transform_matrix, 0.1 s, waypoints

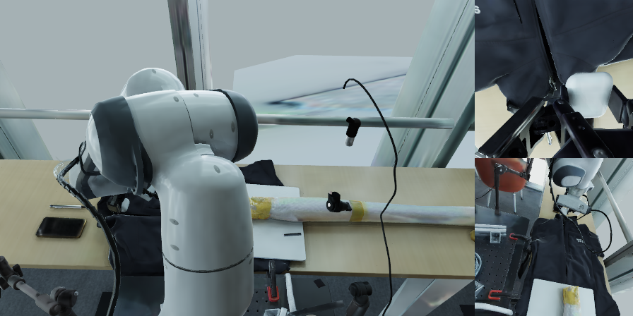R 490 348 154, 4 28 -96, -99 12 -1, 45. Camera -135 -38 978, 71 4 -70, 5 -100 0
matrix: -0.110 -0.993 0.040 0.490 -0.954 0.117 0.278 0.348 -0.280 -0.008 -0.960 0.154; gripper: 0.045

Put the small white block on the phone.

matrix: -0.044 -0.999 0.003 0.495 -0.960 0.043 0.275 0.448 -0.275 0.009 -0.961 0.144; gripper: 0.005
